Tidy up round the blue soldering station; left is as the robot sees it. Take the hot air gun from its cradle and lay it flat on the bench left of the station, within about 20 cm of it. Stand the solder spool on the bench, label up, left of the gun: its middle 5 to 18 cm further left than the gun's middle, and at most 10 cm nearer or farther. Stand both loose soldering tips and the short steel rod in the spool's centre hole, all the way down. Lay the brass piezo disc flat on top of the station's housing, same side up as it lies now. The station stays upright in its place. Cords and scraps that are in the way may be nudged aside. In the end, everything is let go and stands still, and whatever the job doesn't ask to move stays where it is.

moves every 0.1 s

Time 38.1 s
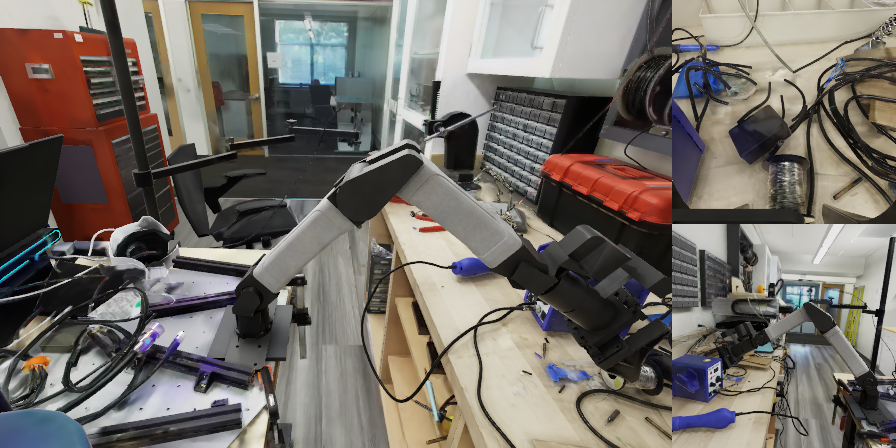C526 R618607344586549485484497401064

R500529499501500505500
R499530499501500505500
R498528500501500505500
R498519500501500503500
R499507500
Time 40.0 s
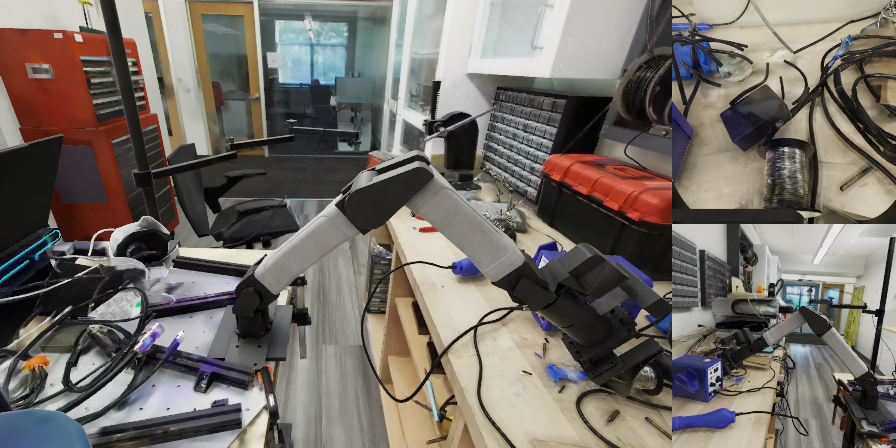C526 R618615344583553485484497401064

R500497500
R500497500
R500497500500500500460
R500497500500500500460
R500497500500500500460
R500497500500500500460
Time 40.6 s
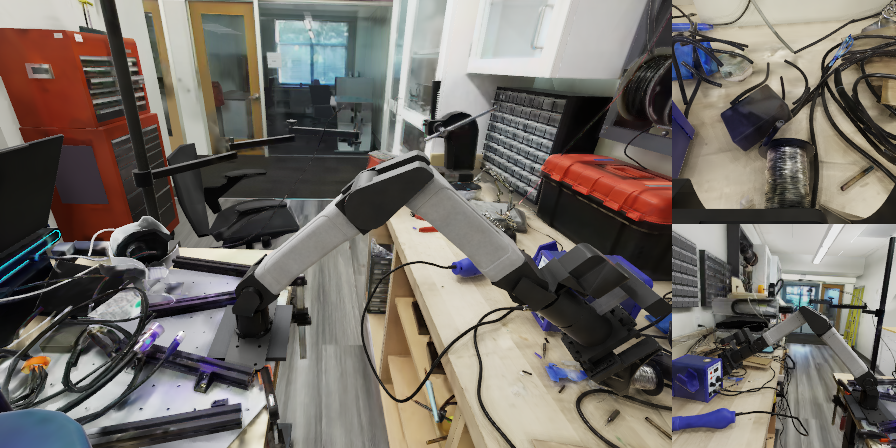C526 R618615344584553485485497401052

R500497500500500500460
R500497500
R500498500
R500498500
R500498500
R500498500
R500498500
R500498500
R500498500
R500498500
R500498500
R500498500
R500498500
R500498500
R500498500
R501498500
R501498500
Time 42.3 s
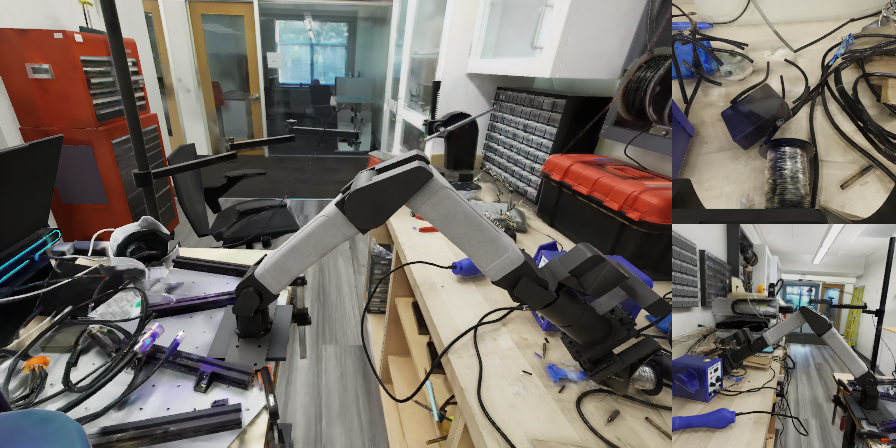C526 R617615344583554485485497401052

R501498500
R501498500
R501498500
R501498500
R501498500
R501498500
R501498500
R501498500
R501498500
R498496498
R494494496
R490490495499501499490
R488487494
R492483494499501497490
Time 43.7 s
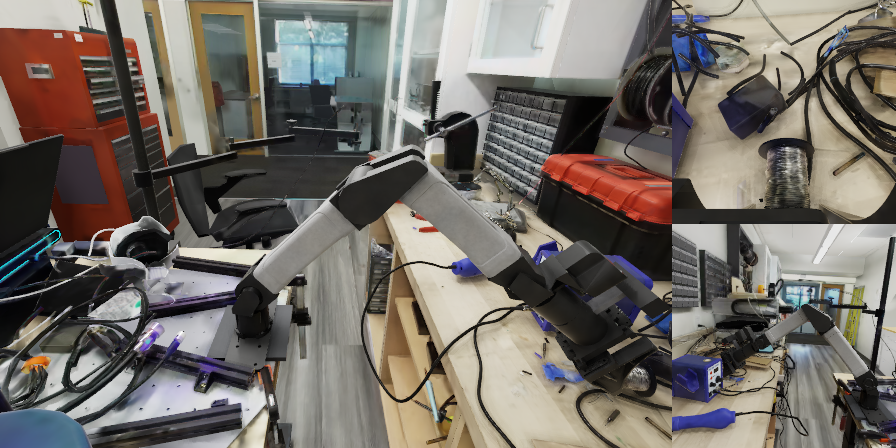C526 R614615344581556485484497401052

R498479496498501495490
R503469497498500492490
R504463498498500490490
R497451500497500489490
R490442501497500488490
